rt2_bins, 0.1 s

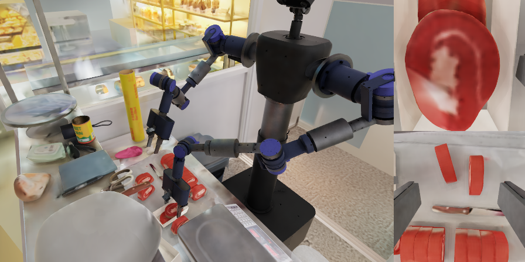R 576 -193 247, 41 4 -91, 9 -100 0, 59. L 599 16 43, 19 2 -98, 9 -100 0, 90. Camera 897 658 948, -46 -68 -56, -83 56 0

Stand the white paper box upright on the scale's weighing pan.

0 128 128 128 128 128 128 87 128 127 127 128 128 128 1
